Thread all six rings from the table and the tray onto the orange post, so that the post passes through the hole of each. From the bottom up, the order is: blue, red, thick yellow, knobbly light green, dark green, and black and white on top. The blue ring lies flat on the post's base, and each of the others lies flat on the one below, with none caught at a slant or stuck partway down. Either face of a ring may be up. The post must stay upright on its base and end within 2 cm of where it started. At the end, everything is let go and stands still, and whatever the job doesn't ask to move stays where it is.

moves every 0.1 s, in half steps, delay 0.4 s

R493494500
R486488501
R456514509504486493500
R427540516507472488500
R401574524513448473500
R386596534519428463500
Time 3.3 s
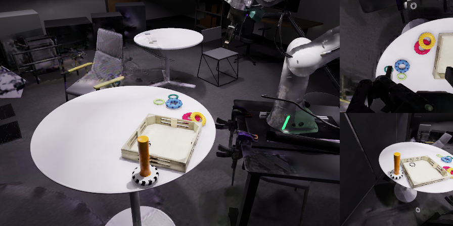C532 R562588541484598513462507408088e684525488

R384600537520416454460
R386596538517410450460
R390588539512408447460
R395580539509408448462
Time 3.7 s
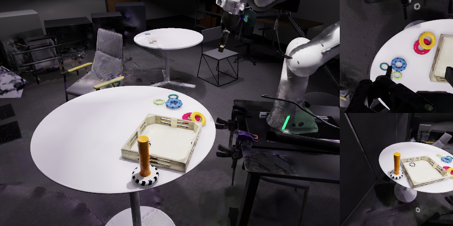C532 R554593542487598515478512403088e676519492

R399574539506408448473
R404572539505410447483
R406570539501410445493
R412568537498410443500
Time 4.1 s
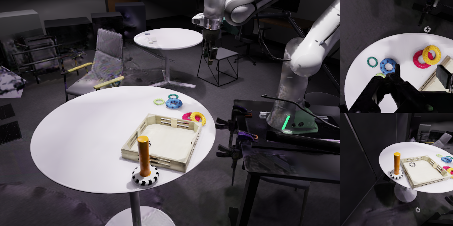C532 R540608544502598521526520406060e650507502

R412566537495412440500
R412566537492414438500
R410566536487416437500
R408568535486416436500
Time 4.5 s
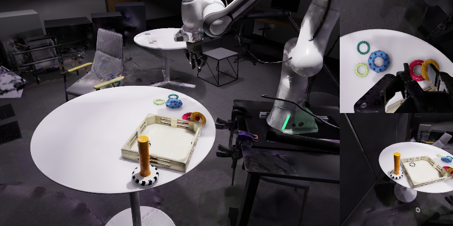C532 R528620548515595527570509429038e624505508

R405572533481418436500
R403574532479418435500
R396580533475420435500
R390586536473424434500
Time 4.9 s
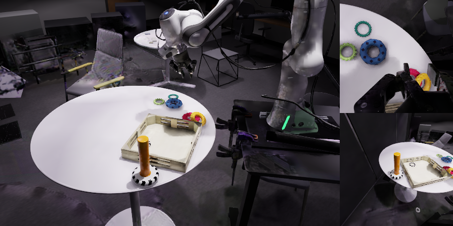C532 R517632552532589533593478471038e598512510

R391594537473434438500
R395600539473442443500
R416596537477458455500
R436588535482470467500
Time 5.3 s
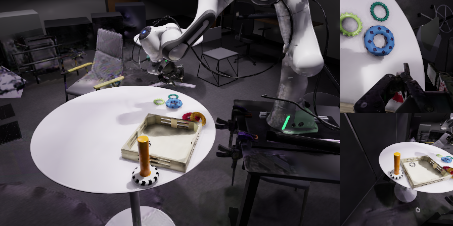C532 R507642554543582538587451509038e579525512

R459562527489482480500
R474538522494490490500
R483510513496496495500
R488494509
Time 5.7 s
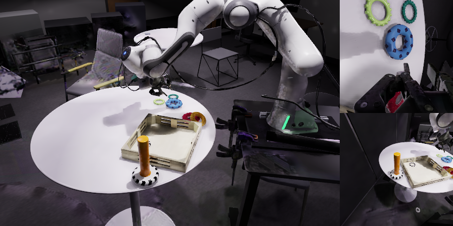C532 R495657558553574542564433538038e562545514

R492486507
R493486505
R495490504
R498492503
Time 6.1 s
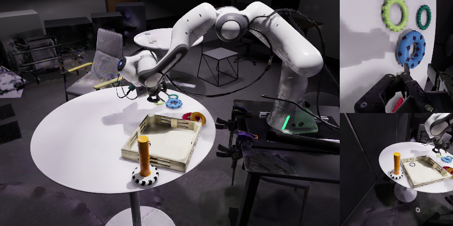C532 R492665561555572543558431543038e557556516

R498494503
R498496503
hold
hold
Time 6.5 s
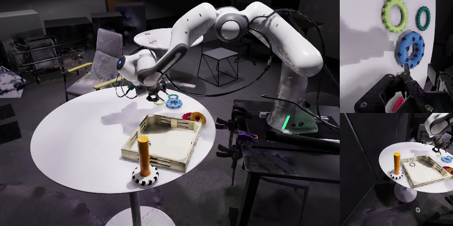C532 R491664561555572542558431543038e557556516

hold
hold
hold
hold
